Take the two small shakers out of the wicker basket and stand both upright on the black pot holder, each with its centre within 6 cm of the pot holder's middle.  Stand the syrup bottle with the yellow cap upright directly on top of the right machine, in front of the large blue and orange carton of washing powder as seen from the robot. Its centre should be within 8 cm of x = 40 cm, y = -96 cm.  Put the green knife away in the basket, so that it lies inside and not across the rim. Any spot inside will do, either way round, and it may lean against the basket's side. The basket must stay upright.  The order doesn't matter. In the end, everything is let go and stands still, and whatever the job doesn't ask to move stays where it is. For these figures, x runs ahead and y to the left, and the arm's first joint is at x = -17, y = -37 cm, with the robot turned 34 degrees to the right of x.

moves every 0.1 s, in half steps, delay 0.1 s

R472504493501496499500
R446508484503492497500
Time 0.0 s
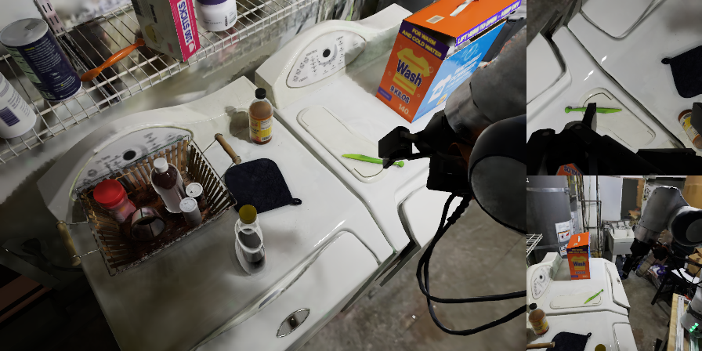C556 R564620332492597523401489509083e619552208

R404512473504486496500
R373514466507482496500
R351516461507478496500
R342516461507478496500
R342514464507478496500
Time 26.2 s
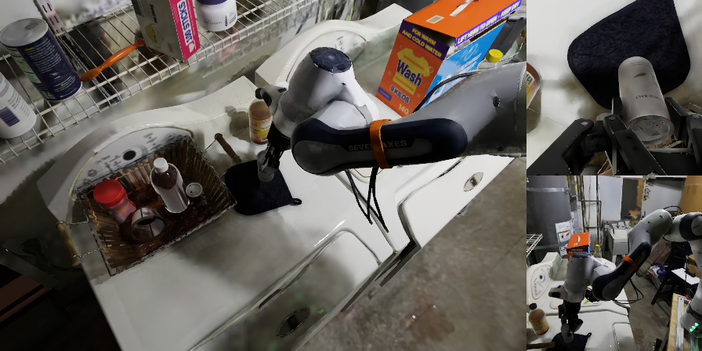C556 R503676377468595506486502401040e607573297

R465556547497478505490
R464534529498486504490
R470518521500492503490
R478500520501494501490
R485498516501494501490
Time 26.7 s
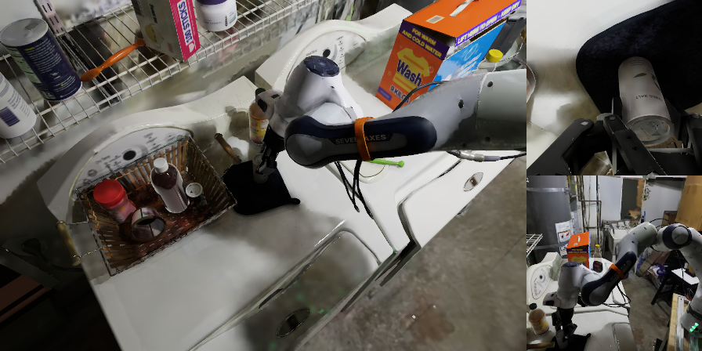C556 R499686380466594502493499400040e605584306

R489496515
R491496516
R491496516
R491496516
R492496515
R494498511
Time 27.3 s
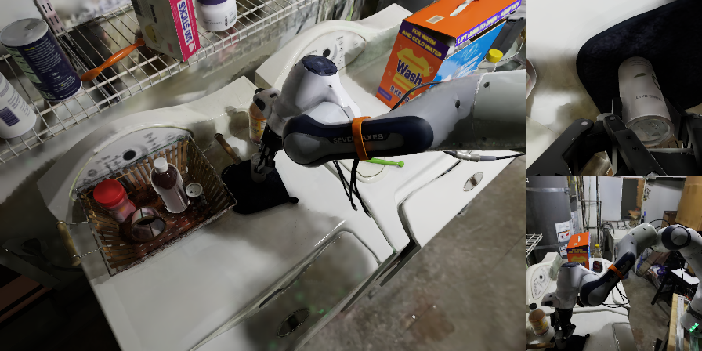C556 R498685382465594502495500400040e605586306

R498498507
hold
hold
hold
hold
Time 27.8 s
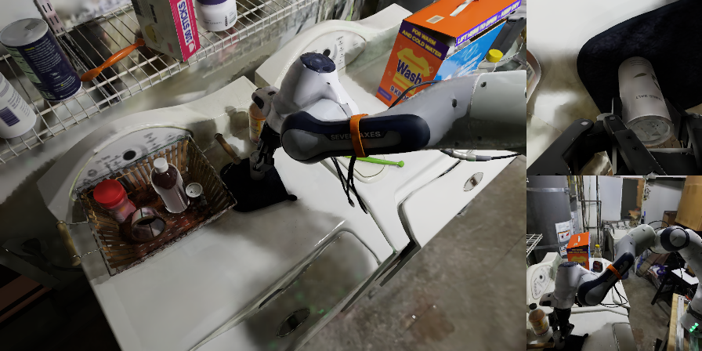C556 R498685383465594502495500400040e604587307

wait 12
R502498496500500500529
R502498496500500500529
R502498496500500500529
R501498499500500500521
R501500499501500499513
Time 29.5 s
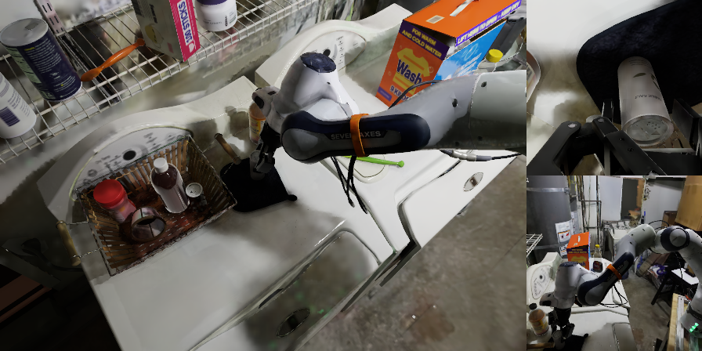C556 R498685383465594502495500400063e604587307

R501500499500500500505
hold
hold
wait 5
R506470500
R511442501
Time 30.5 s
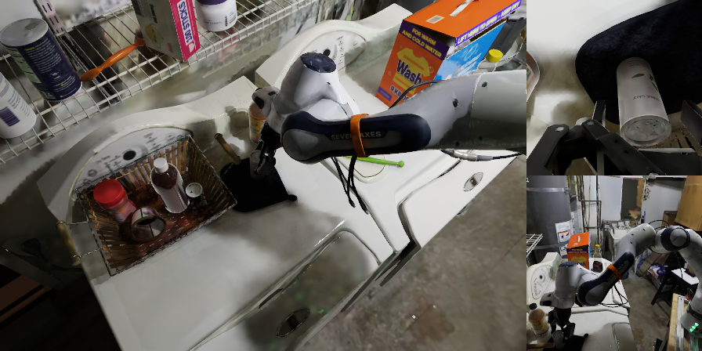C556 R498685382465594502495500400069e605585306

R514408498
R516384491
R505372479
R495370467
R458400446
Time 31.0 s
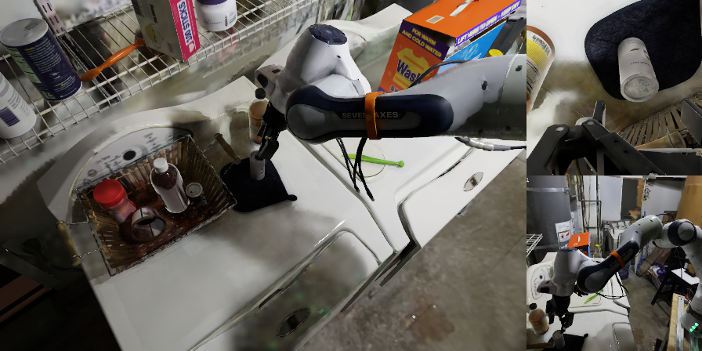C556 R499665382464593502494500400069e606578302

R423430432
R391476420
R371508414
R363522418499502499510
R361526431501504499510
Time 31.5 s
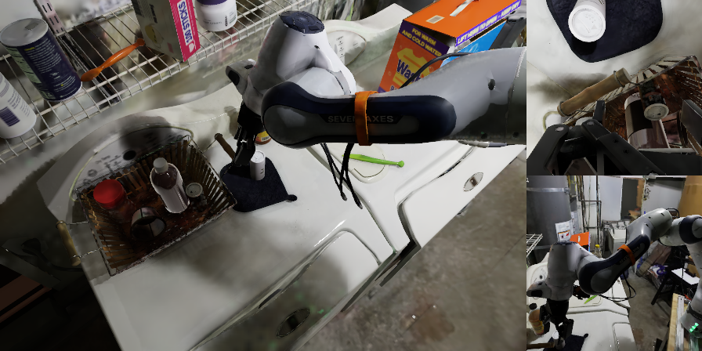C556 R482657365465594500497499400070e599574296

R375524453503504500512
R389524468
R422520494
R452518513
R473514524
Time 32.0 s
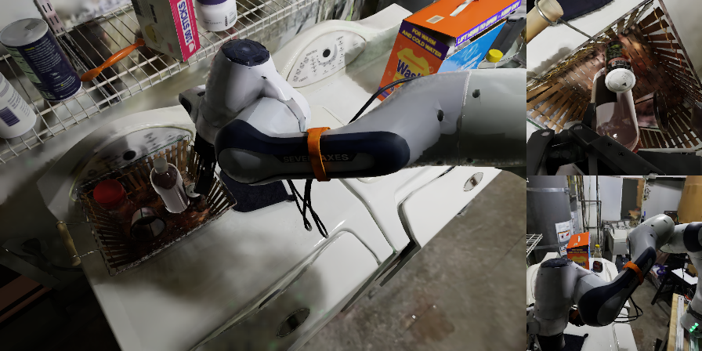C556 R465659354466594500497499400083e589577294

R481512527
R483510523
R482510519
R482510513
R485506508
